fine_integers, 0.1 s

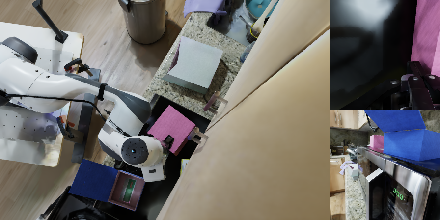R 643 -213 339, 24 6 -97, 47 86 17, 0. Camera 643 -263 1517, -2 17 -99, 99 14 0
64303,-21299,33910,7472,28249,1822,0

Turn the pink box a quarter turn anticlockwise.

64241,-21254,33900,7458,28293,1893,45
